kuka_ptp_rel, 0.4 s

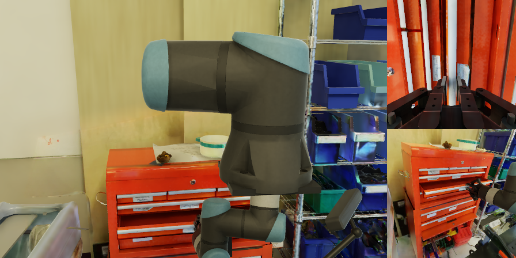R joints -199 5 103 -99 67 -94, 553 57 134, 98 8 -16, -16 -1 -99, 13. Camera -561 170 731, 97 -9 -23, -9 -100 0

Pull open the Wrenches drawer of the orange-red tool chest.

PTP_REL {A1 -0.61, A2 0.39, A3 0.83, A4 -1.18, A5 -0.60, A6 -0.11}
GRIP(0.0)
